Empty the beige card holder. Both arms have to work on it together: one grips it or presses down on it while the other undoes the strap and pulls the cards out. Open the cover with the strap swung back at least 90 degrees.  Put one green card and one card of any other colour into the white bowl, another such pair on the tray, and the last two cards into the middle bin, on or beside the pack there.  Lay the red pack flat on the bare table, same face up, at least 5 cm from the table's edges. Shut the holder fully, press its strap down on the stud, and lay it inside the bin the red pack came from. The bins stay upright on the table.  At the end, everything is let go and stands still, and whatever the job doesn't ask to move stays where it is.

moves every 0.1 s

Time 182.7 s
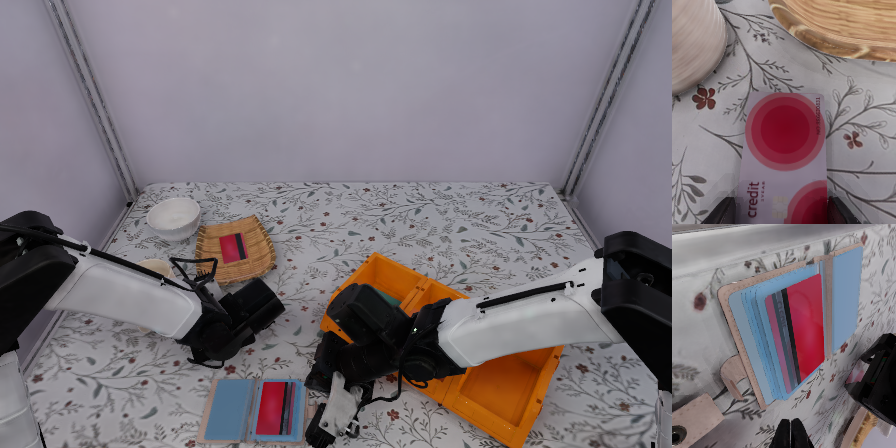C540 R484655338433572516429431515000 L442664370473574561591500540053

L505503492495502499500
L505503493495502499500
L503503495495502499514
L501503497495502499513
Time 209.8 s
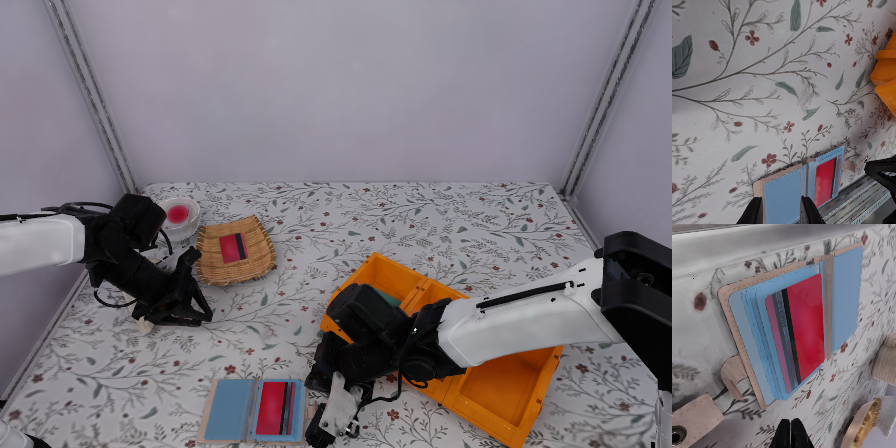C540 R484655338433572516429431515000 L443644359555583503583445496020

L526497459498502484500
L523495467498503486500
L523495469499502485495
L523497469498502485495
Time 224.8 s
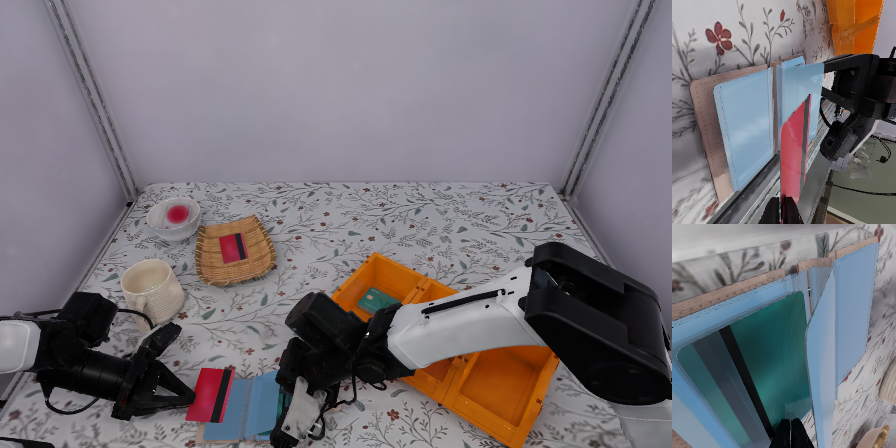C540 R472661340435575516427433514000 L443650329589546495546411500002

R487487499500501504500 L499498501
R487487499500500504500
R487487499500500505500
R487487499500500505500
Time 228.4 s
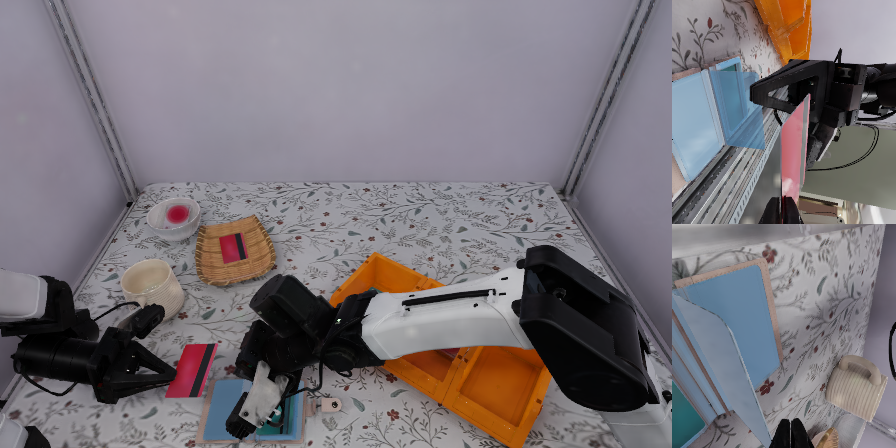C540 R456650340427567517434425511000 L439637331598521492521402499002

R479530501498503500500 L501491500499497495500
R479529502499503502500 L501493500499498496500
R478528503500503504500 L500496500498498497500
R479527503500503504500
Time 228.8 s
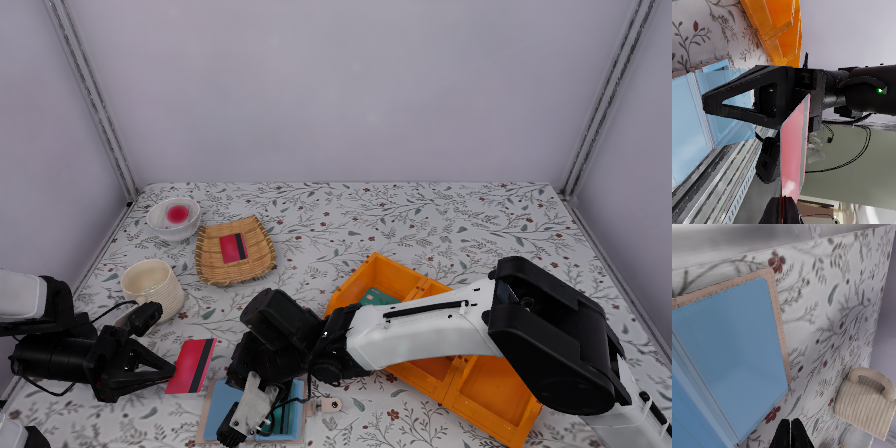C540 R452656339427566516435425512000 L439635331598517494517401499001

R480526504500503504500
R484520504500503503500
R488515504500503503500 L500502499
R501502503500503499500 L500502499
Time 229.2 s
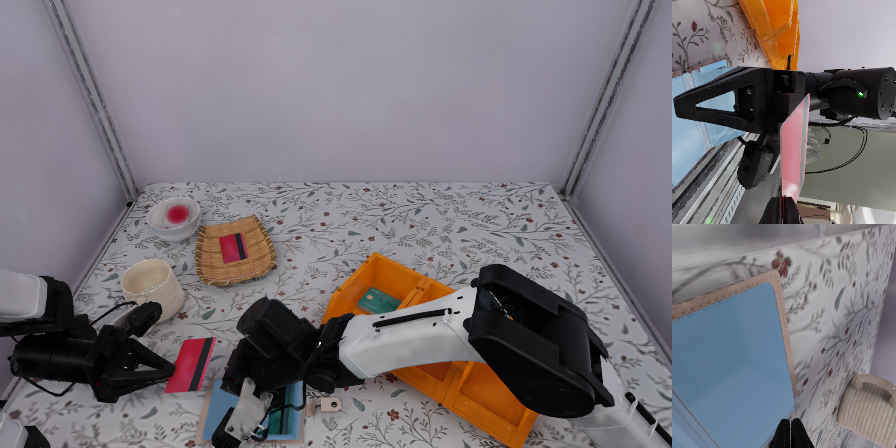C540 R450659339425564516437423511000 L439635331599516494516401500001

R513492503499503495500 L500502499
R523485502498503492500
R532476501498503490500
R526468499499500497514
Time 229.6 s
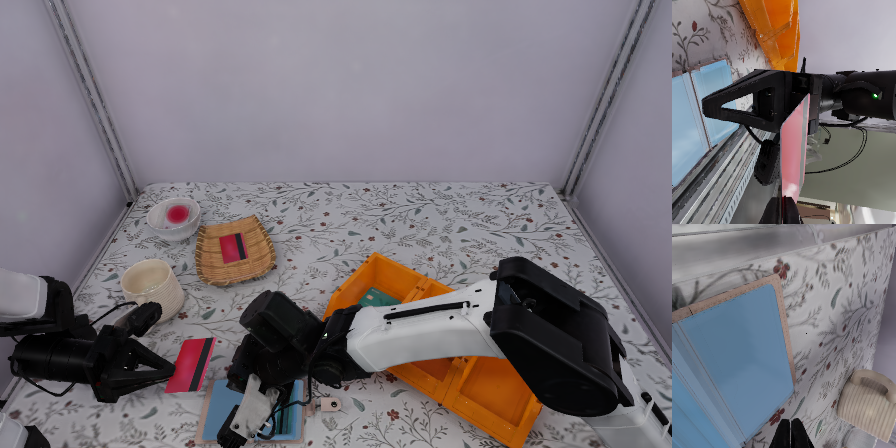C540 R454653338427567515434426512000 L439635331599516494516401500001

R520469499500498503511
R512476498501496509524
R504480496501494515513
R497485498501495514509
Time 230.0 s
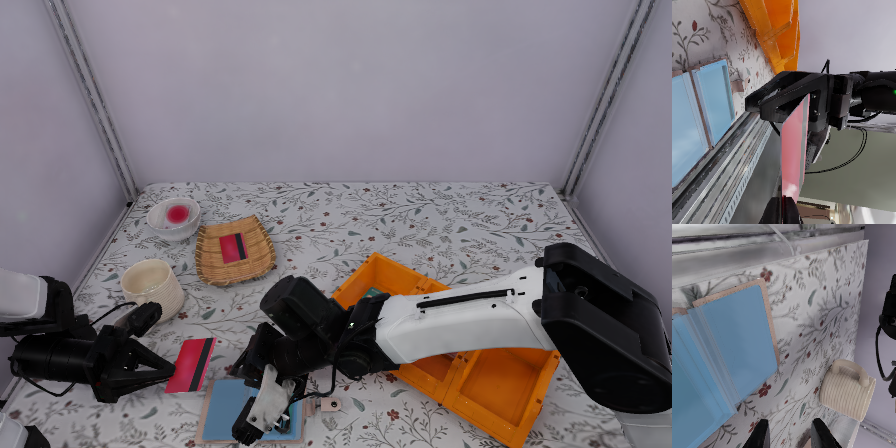C540 R459646336423562513438422510024 L439635331599516494516401500001

R491477498502495517515
R489471500503495518515
R490469500503495519510
R492474502503496515500
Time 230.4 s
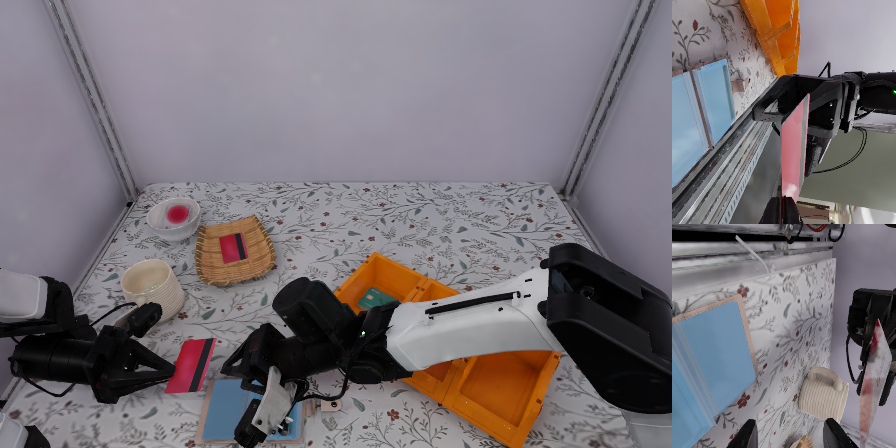C540 R457641333415552509449414506039 L439635331599516494516401501001

R493476503502497514515
R494480503502498512515
R496482502502498511509
R496482502502498510500
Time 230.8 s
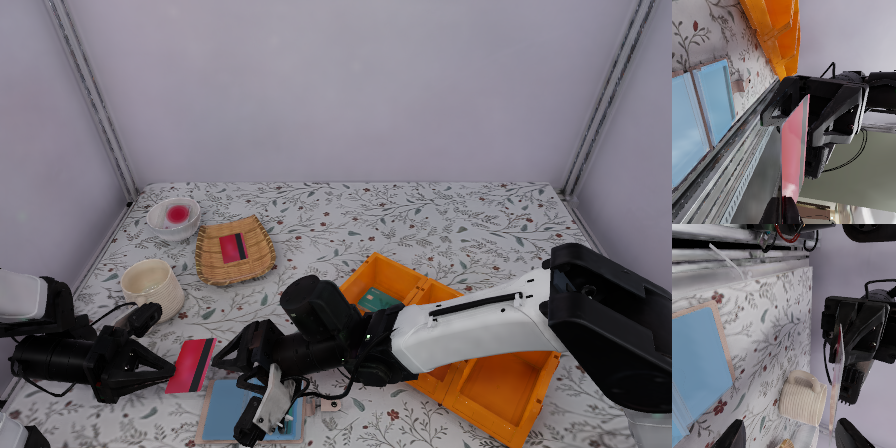C540 R456637333410543507457410503053 L439635331599516494516401500001

R496482503501498510500
R496482503501498510500
R497484503501499509500
R498488504500500507500
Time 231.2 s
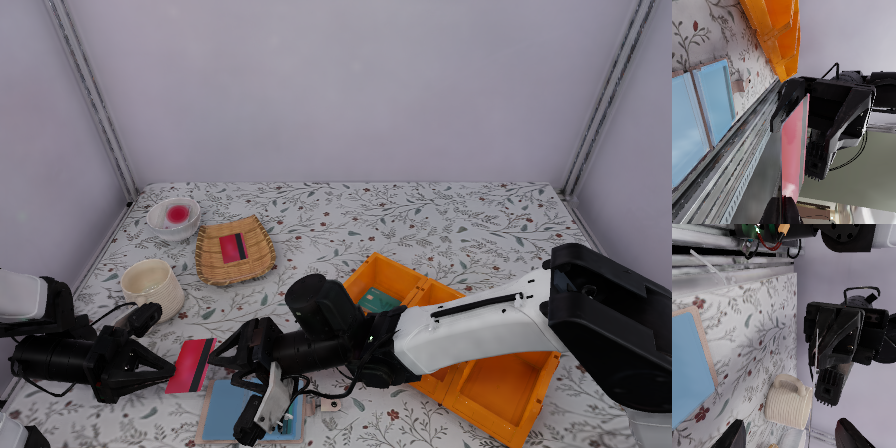C540 R455634332407537505463407501053 L439635331599516494516401500001

R498491505500500505500
R499493505500501504500
R499494506500501503500
R500495506499502503500
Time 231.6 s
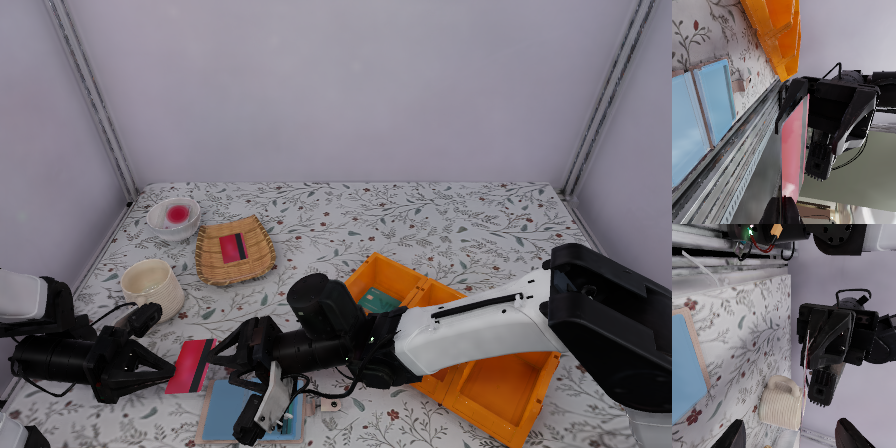C540 R455633332406535504465406500053 L439635331599516494516401500001

R500496506
R500498504
hold
hold
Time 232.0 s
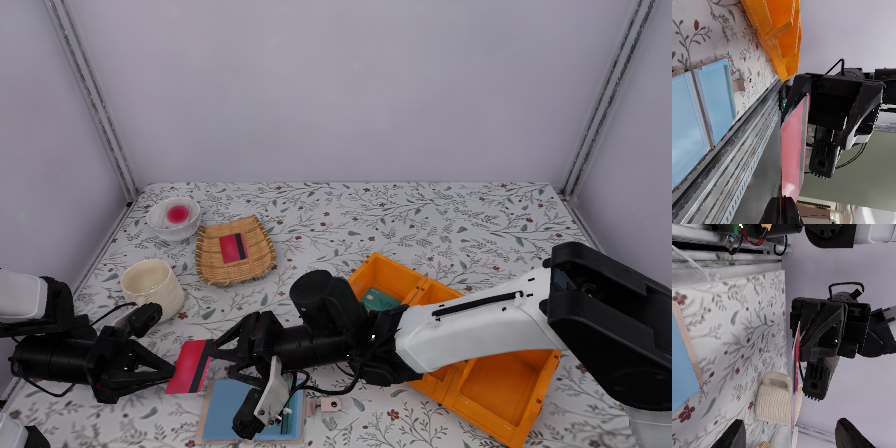C540 R455631333406532505468405501053 L439635331598516494516401500001

hold
R500502500
hold
hold
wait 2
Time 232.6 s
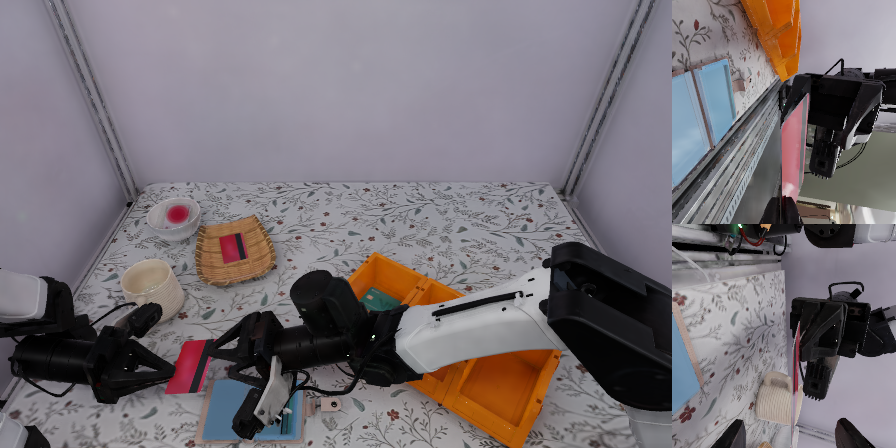C540 R455631333406532505468405501053 L439635331598516494516401500001

R493503498501500506485
R486504497501500512485
R486504497501500512490
R484512497500500508492
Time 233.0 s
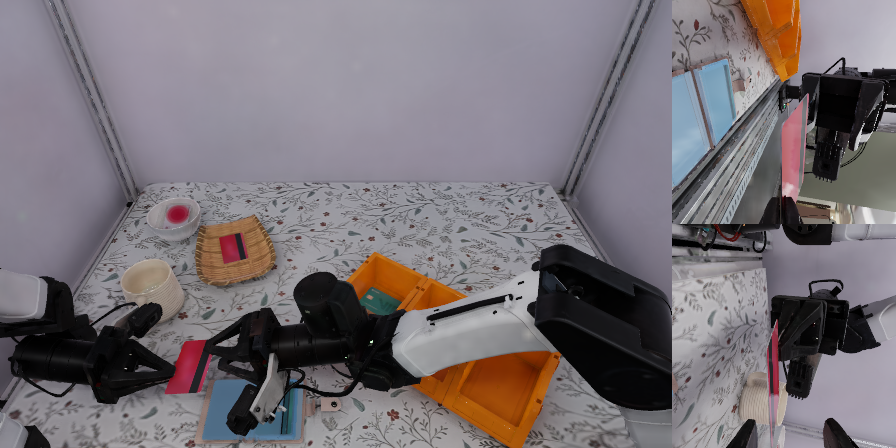C540 R453629334403523506477403500038 L439635331598516494516401500001

R485516497499500504492
R484514495499499503495
R485511495
R484506496500499502494
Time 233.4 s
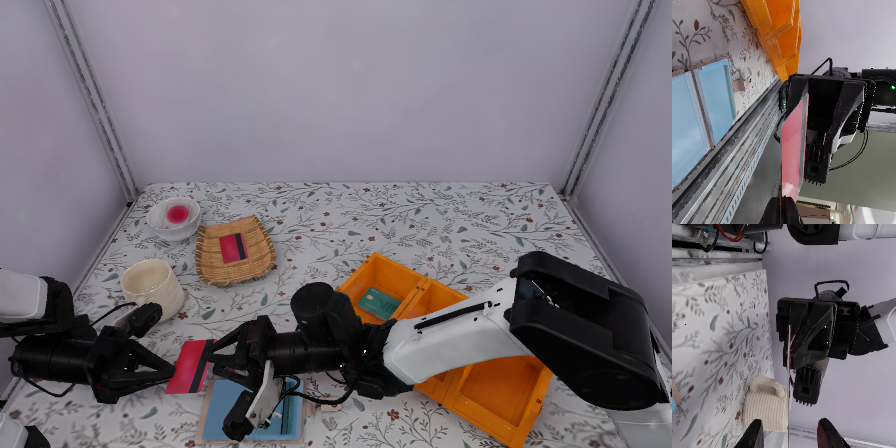C540 R451632334402521506479402501031 L439635331598516494516401500001

R483504496500499502494
R482505496
R482509496
R485511496
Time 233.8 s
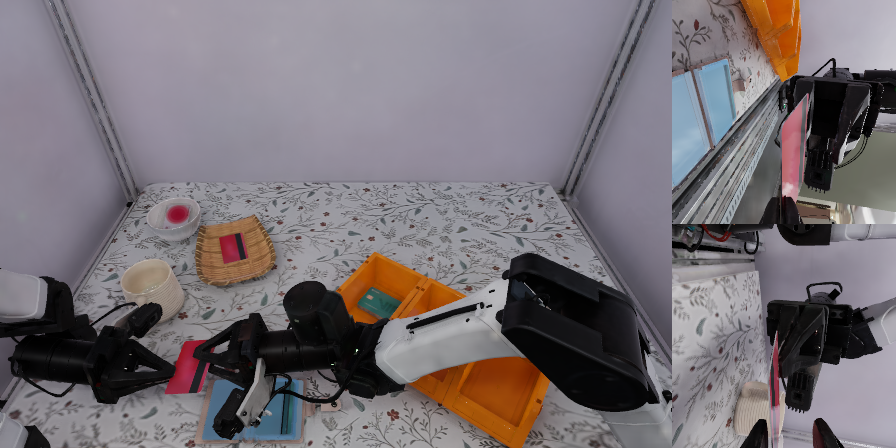C540 R448631334402519506481402501026 L439635331598516494516401500001

R488511496
R491511496
R492511496
R492511496
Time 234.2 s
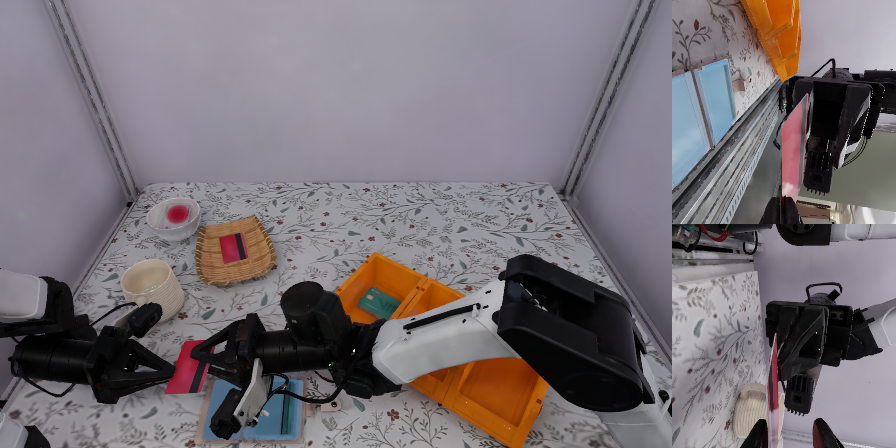C540 R447631334402518505482402501026 L439635331598516494516401500001

R492511496
R493511497
R497507498
R499502501
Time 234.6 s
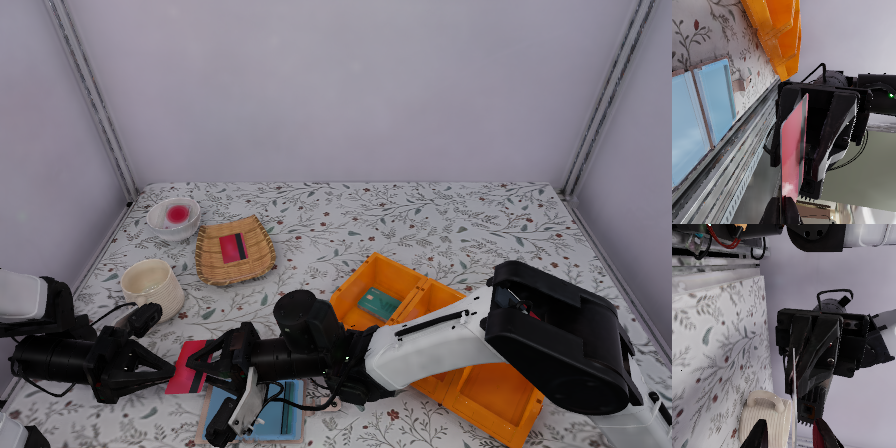C540 R445634333402520504480402501026 L439635331598516494516401500001

R500498502
R500498502
R500498501
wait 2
R500499501500500500495
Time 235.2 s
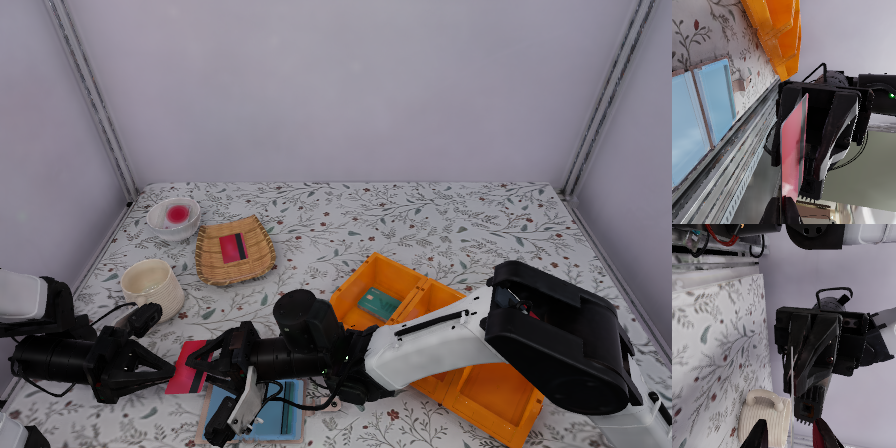C540 R445634333402519505481402501026 L439635331598516494516401500001

R500499501500500500495
R500499501500500500490
R501500500500500500490
R501501500500500499490
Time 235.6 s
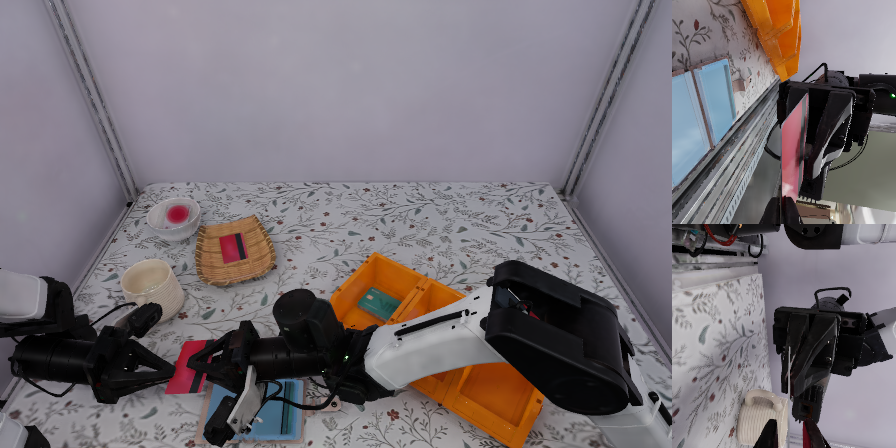C540 R445633333402519505481402501013 L439635331598516494516401500001

R501501500500500499493
R501501500500500499494
R501501500500500500495
hold
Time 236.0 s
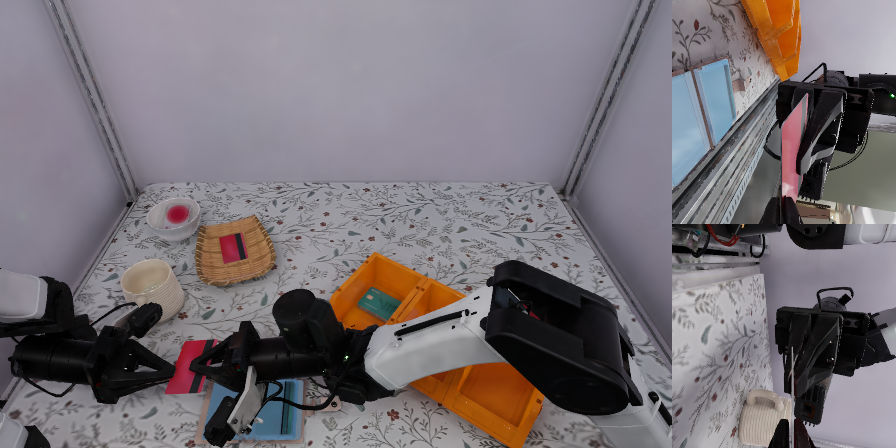C540 R445634333402520505480402501001 L439635331598516494516401500001

hold
hold
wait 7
L500500500500500500521
R500500500 L500500500500500500521
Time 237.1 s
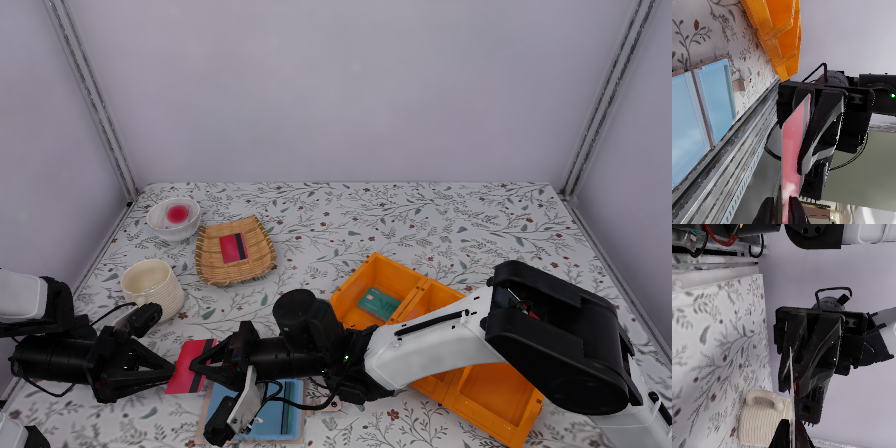C540 R445633333402519505481402501000 L439635331598516494516401500014

L500500500500500500514
hold
L493500500
L485500501
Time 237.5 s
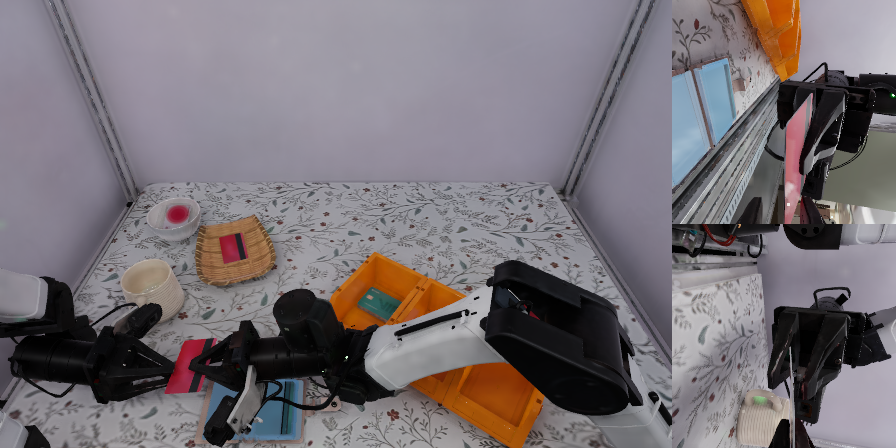C540 R445633333402519505481402501000 L438635331599516494516401502022

R515498500 L486499501
R529494500500501498500 L490497501503501501500
R527492499 L497495498505503501500
R530475507500503499500 L498496498504503501500
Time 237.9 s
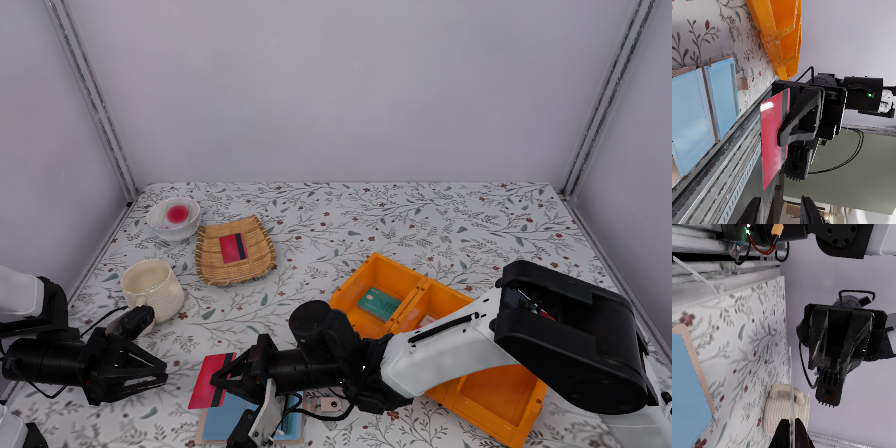C540 R452639331403525505475403503000 L436636331599515495515401503022

R532467515500505498500 L498497500503502501500
R534476515499505495500 L498497501503501501500
R538485517497506490500 L507503501502501506500
R540494517495507486500 L516509499502500511500
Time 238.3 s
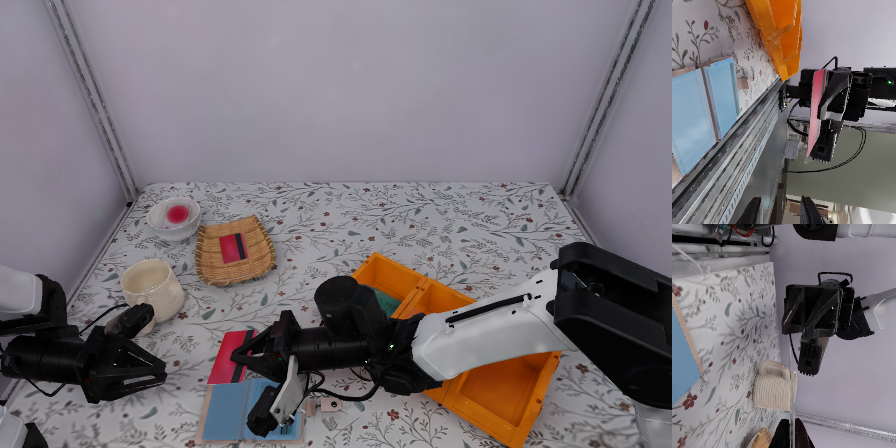C540 R461630335404527510473404504000 L436635331598518494518402501022

R542503515494507484500 L521513499502500514500
R545504517493509482500 L525518500500499516500
R547505517493509482500 L524522508496496516500
R545507516493509482500 L522522512494494515500
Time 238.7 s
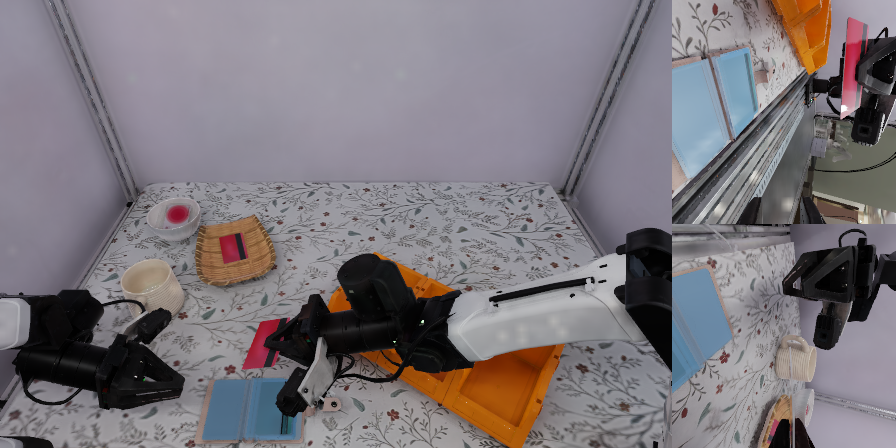C540 R473629340409539515462408511000 L443639327594534491534406495022

R548508516493509481500 L524521513496494516495
R550509516492509480500 L525519515498493516495
R548511513492509480500 L524517515499493515495
R551510513492509480500 L525517515501493515500
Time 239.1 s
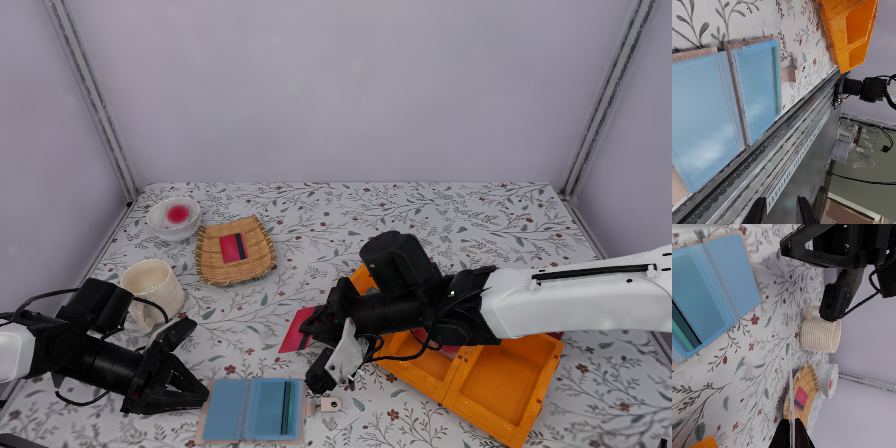C540 R485629345418553521451415520000 L450645326586550488550413498016

R552510512492509479500 L525517515502492515500
R549508511492508480500 L524515514503493514500
R550505513492508481500 L521517514504493513500
R550500513493508481500 L518517517505493512500
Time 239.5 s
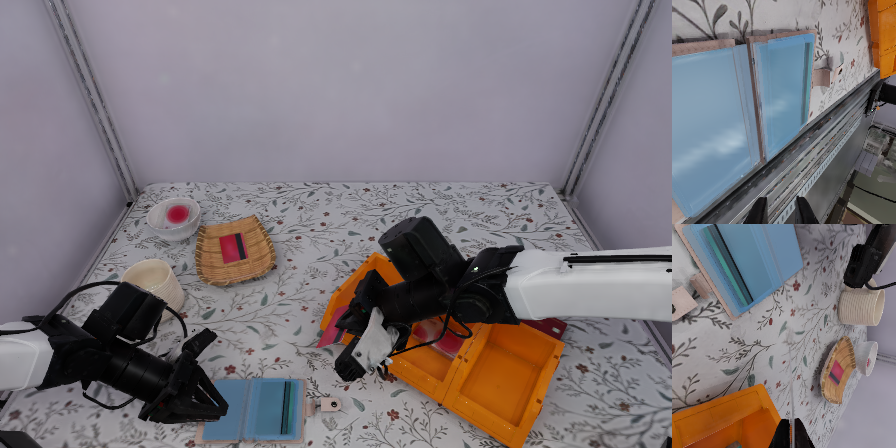C540 R499633350430567524439426530000 L455652324576564487565424500016

R547497512494508483500 L517514519506494510500
R548495512494508483500 L515505519507495505500
R550495511493508482500 L513497518508496500500
R548496510493508483500 L512492517507496497500
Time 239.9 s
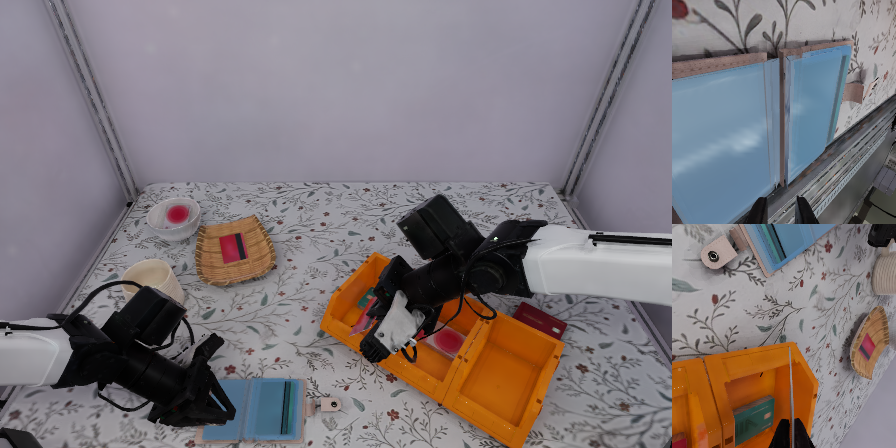C540 R511632355443578526432437539000 L456657325568572490573431501016

R550496510492508482500 L512491515507497496500
R552497508492508482500 L512491513506498495500
R550496506492507482500 L512490512506499495500
R551499507492507482500 L511491512506499495500
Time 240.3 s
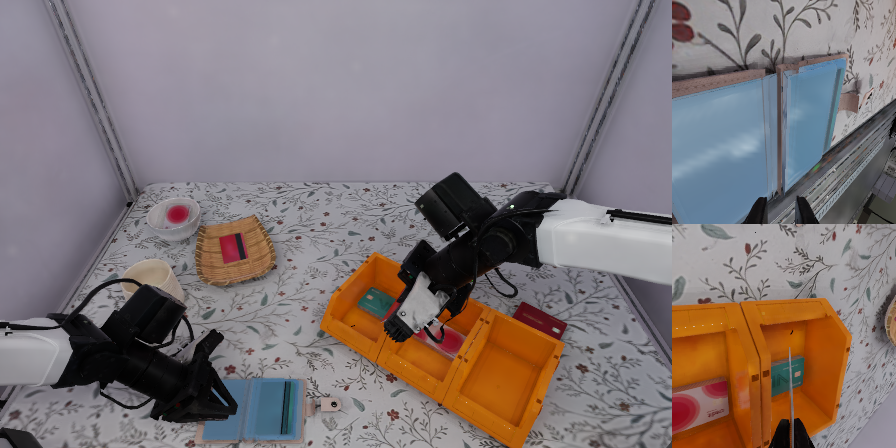C540 R524632360456586527428449547000 L457656327569572493572431501016

R552503506491508481500 L509492509505500496500
R544504504492506484500 L506495506503500497500
R535516502492505486500 L503497503
R527528500492503487500
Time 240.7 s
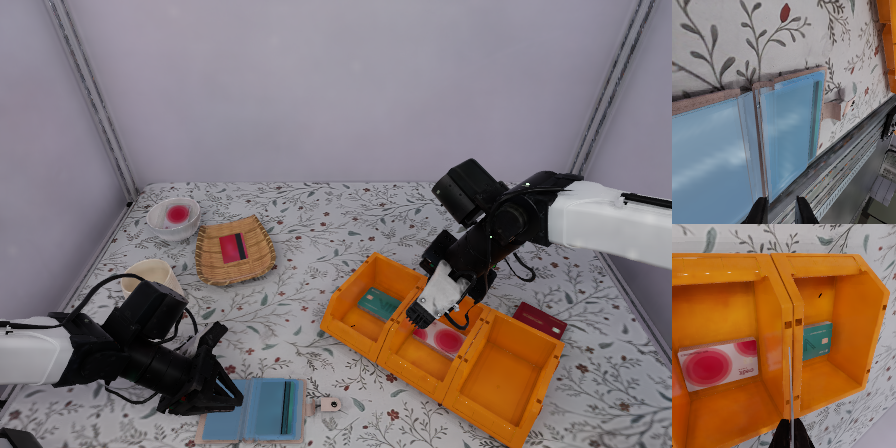C540 R534632364468591527427458554000 L459655329571570496570428499016

R517539499493502490500
R512544498493501492500
R508540497495501494500
R504532500497501497500
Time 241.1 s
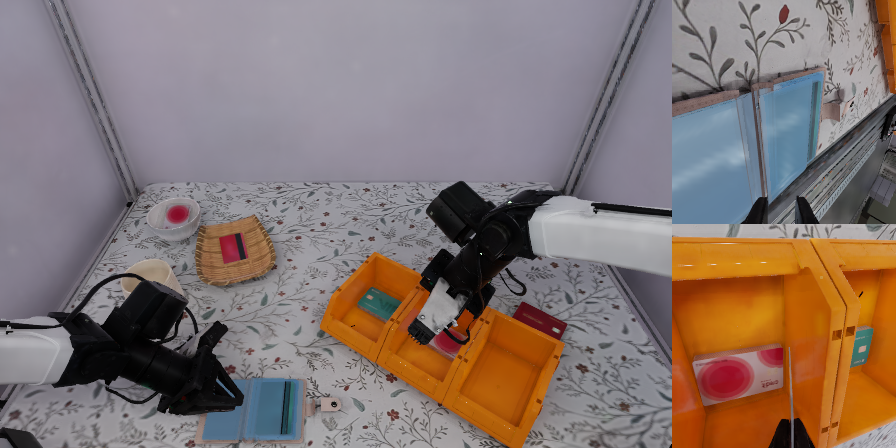C540 R537643363474594523425466556000 L459655329572570496570428499016

R503525501
R502522500
R503519499497500498500
R503518498497500498500
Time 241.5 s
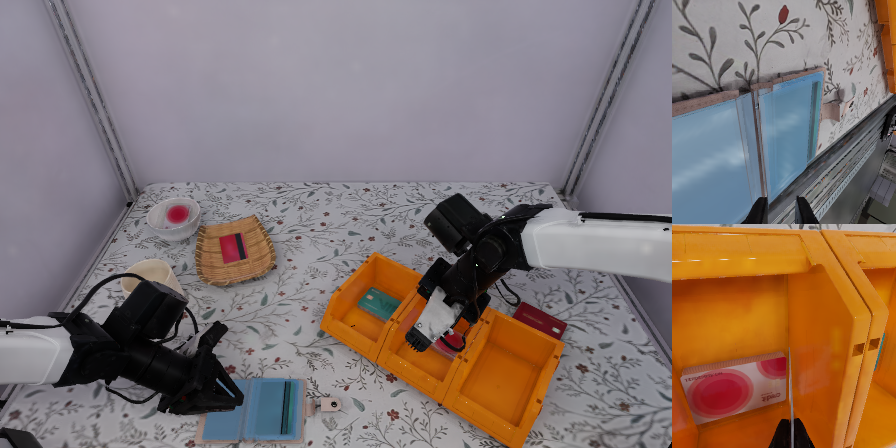C540 R536648364473593524425464556000 L459655330572570496570428499016

R504516497497500498500
R505517496496501497500
R505517496496501497500
R505518496496501497500
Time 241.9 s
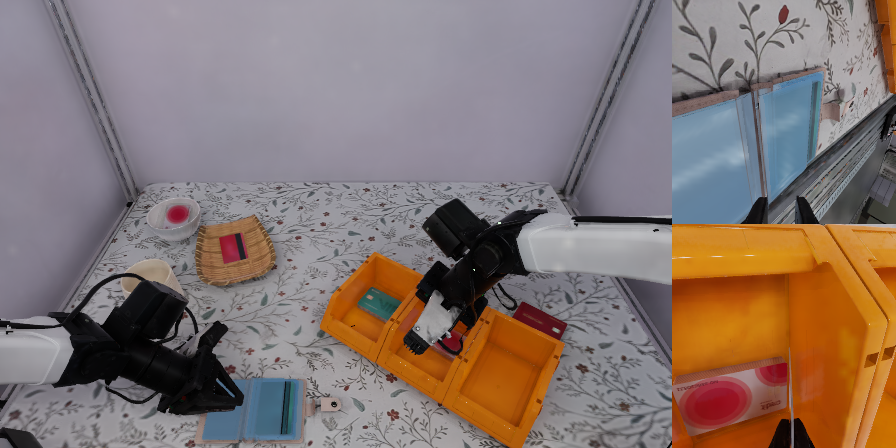C540 R536650365473593524425464555000 L459655329572570496570428499016

R506515495496500497500
R506512495496500497500
R505509495496500497500
R506508495496500497500
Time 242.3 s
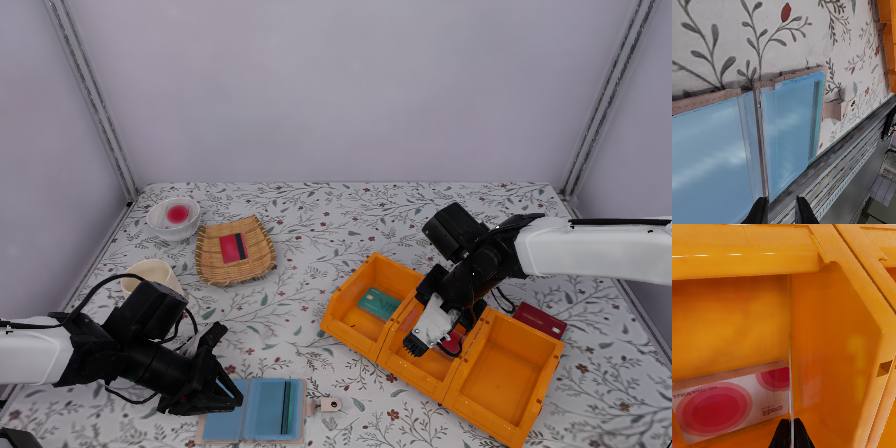C540 R536652365473593524425463555000 L459655329571570495570429499016

R506508494496501497500
R506509494496501497500
R506508494496500497500
R506507495496500497500
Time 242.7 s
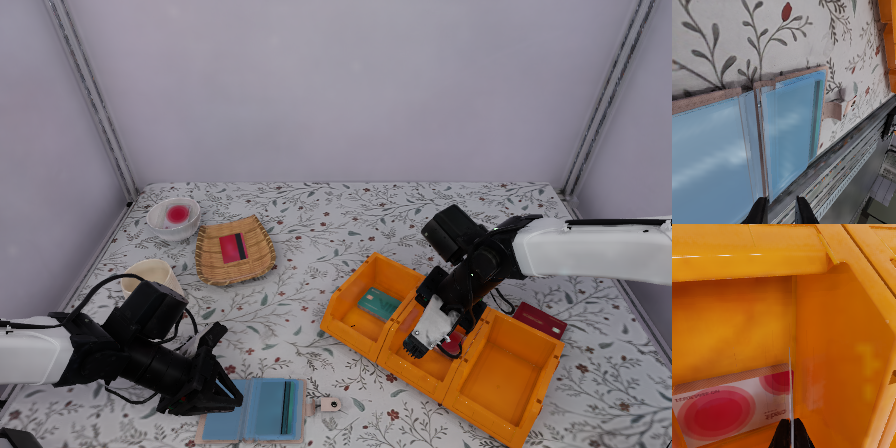C540 R536653364473594523425465556000 L459655329571570495570429499016

R505504495497500498500
R504502496
R503500498
R502499499
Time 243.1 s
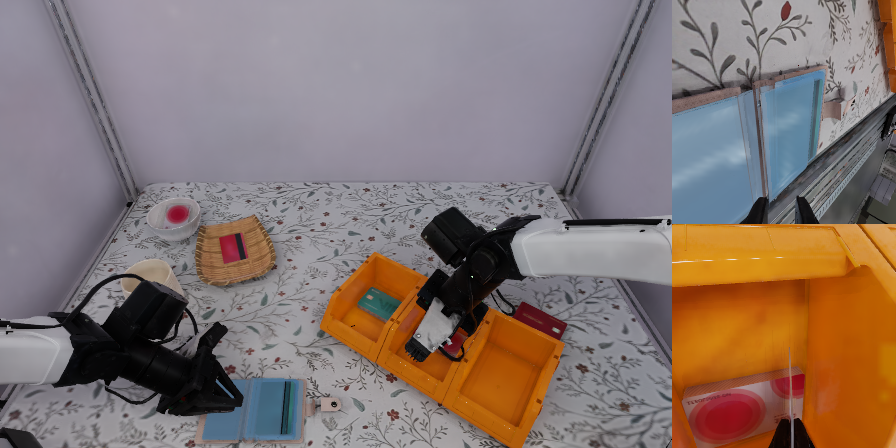C540 R537654363475595521424467557000 L459655329571570495570429499016

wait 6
R499498501
R499498501
R499498501
R499498501
R499498501
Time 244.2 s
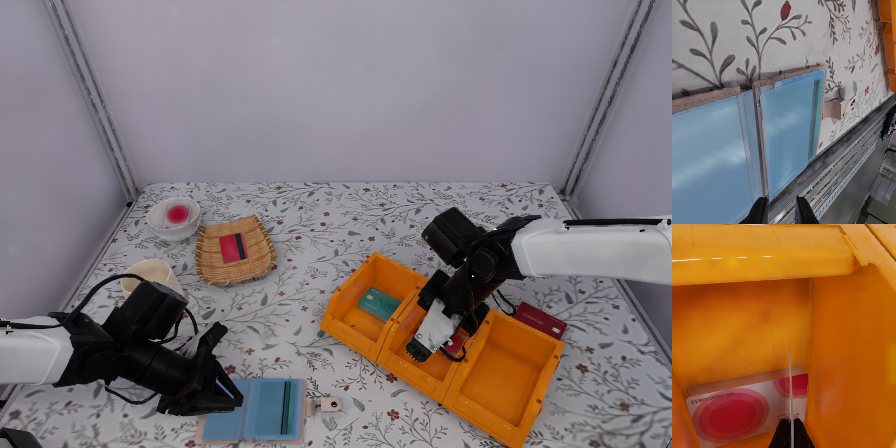C540 R537654363476595521424468557000 L459655329571570495570428499016

R499498501500500500530
R499498501500500500530
R499498501500500500520
R499498501
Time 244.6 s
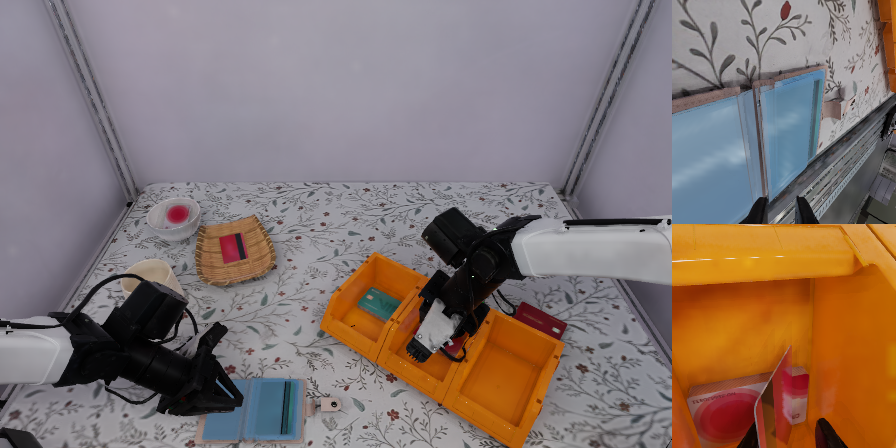C540 R537654363476595520424468557029 L459655329571570495570428499016

R499498501
R499498502
R499498502
R499498502
R501486500
R504475498
R506465496
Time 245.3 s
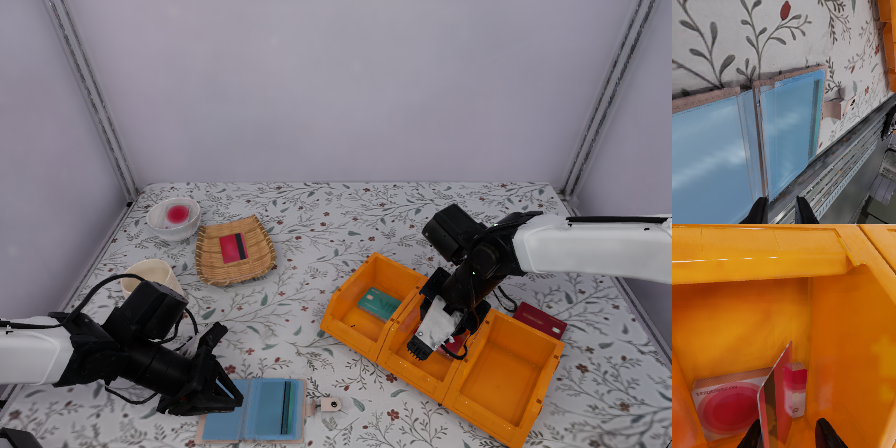C540 R538651363476595520424469557029 L459655329571570495570428499016

R508459494
R506458492
R504460490500499500500
R489476485500497502495
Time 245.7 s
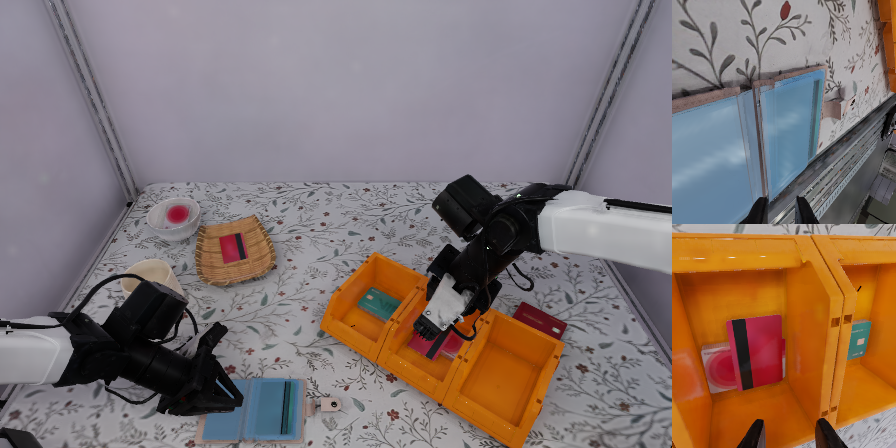C540 R538638363474594523425465556029 L459655329571570495570428499016

R475490480500494505495
R466501478501493506500
R457506476501492508494
R454509479502492510495
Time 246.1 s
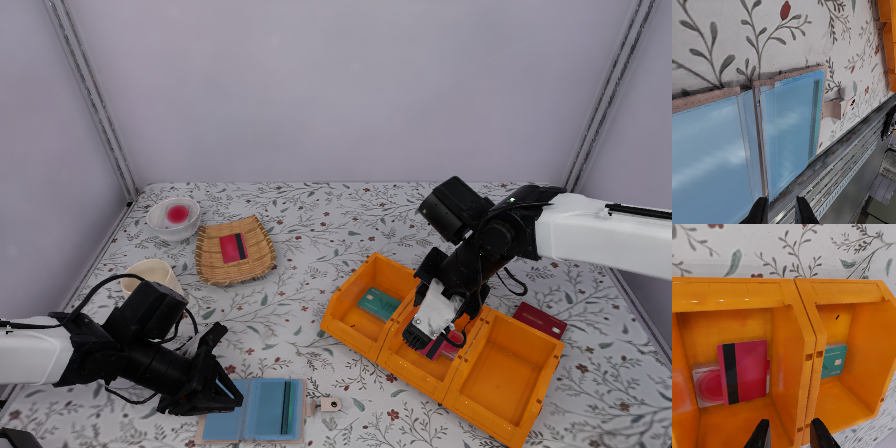C540 R530636357469592523421462549022 L459655329571570495570428499016

R453511480502493511500
R450512481502492511493
R448513481502492511495
R448515481502492511495
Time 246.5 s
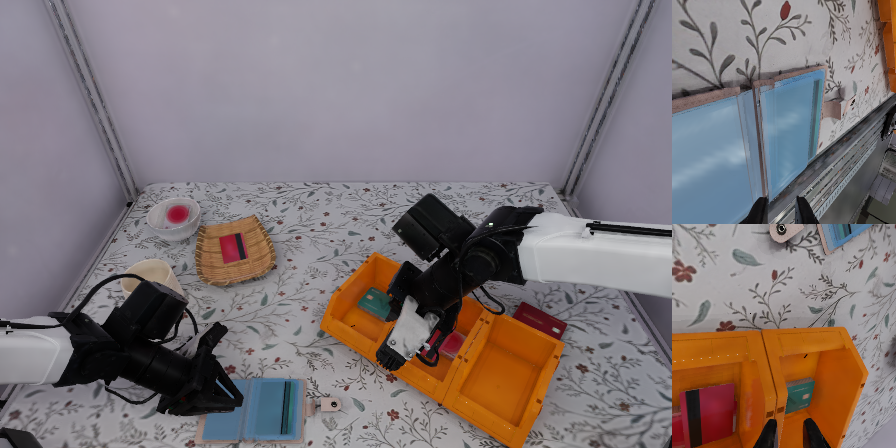C540 R517637352460588524421453539015 L459655329571570495570428499016

R449517481501493511494
R449517481501493511495
R449515481501493512500
R448515480501492512500
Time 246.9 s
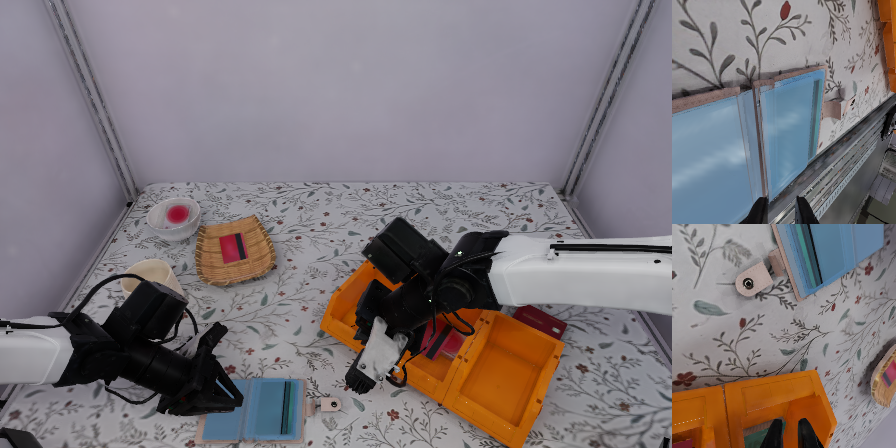C540 R503640347451584523422446531008 L459655329571570495570428499016

R447514480502492512500
R448514480502492512500
R453517482502492512495
R459516486502493512495
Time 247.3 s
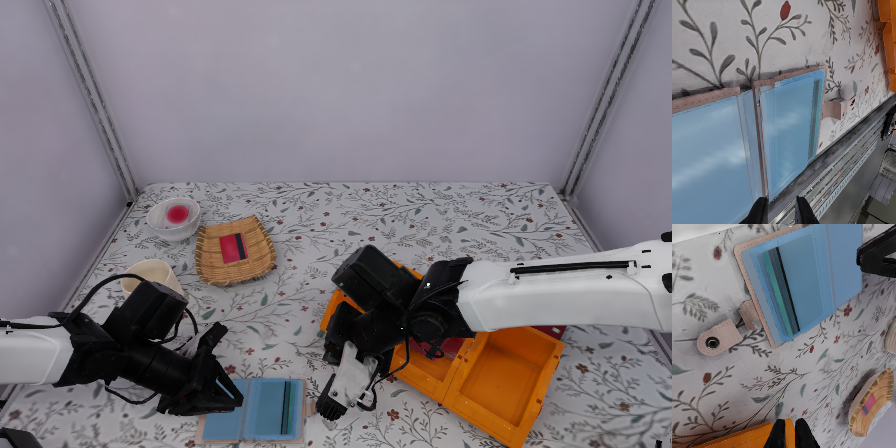C540 R491644342443580520423440522003 L459655329571570495570428499016

R465515490501494511495
R475513491500495509500
R484517491500496507500
R489518492500496506500
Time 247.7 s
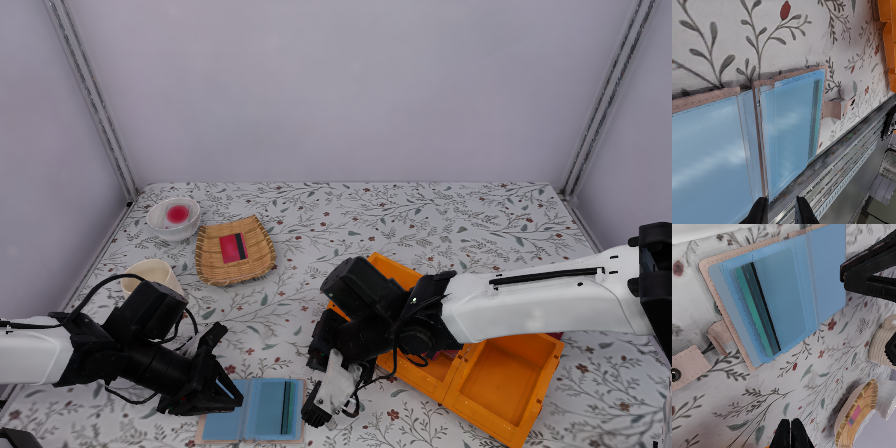C540 R486647341438576520427435519000 L459655329571570495570428499016

R492520492499496505505
R492520492499496504500
R492519492499496504500
R493517493500496504500
